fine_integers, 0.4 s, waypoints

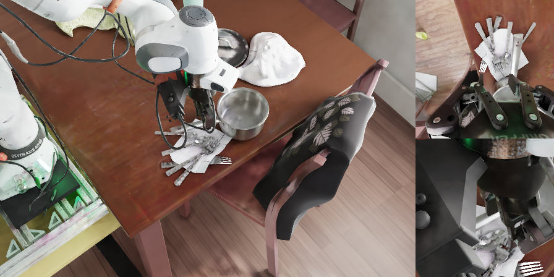R 390 -313 200, -2 -7 -100, 32 94 -8, 50. Camera -43 -864 1218, 34 41 -85, 77 -63 0
38976,-31346,19952,-5112,-30878,1170,4982

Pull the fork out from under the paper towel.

42839,-37754,11632,-9729,-30888,512,3579
